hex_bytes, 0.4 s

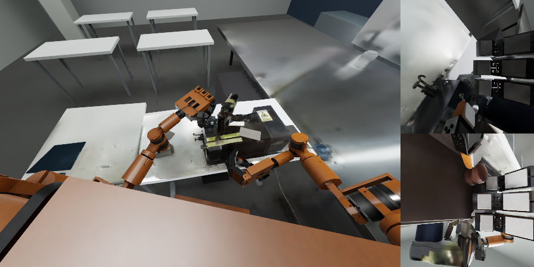R 175 689 344, -29 23 93, 73 68 6, 21, tips -135 -56 128, -135 -96 127, -95 -107 119, -74 -132 107. L 19 561 525, 5 100 1, 1 -1 100, 30, tips -133 65 124, -126 98 121, -101 124 123, -78 149 112. Base. Head 12 51. Camera 739, -2 79 61, 100 2 0

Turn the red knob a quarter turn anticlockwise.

82A8198126B286333CD3081B80080A80E8098088008008008008008008848494EB84E5C7A66B658007EB8147C883D82F7C883C8197D2835816800800800800800
